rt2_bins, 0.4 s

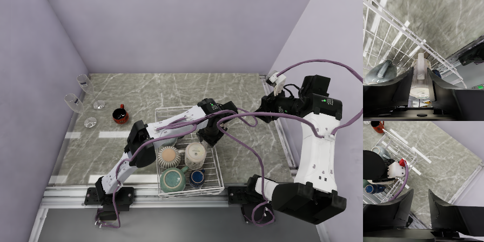R 268 -299 292, 61 52 -60, 65 -76 -1, 41. L 200 -112 137, 12 -15 -98, -70 -71 2, 40. Camera -119 10 854, 51 -2 -86, -1 -100 1

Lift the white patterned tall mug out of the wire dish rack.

0 128 128 128 128 128 128 134 128 128 125 129 130 128 141
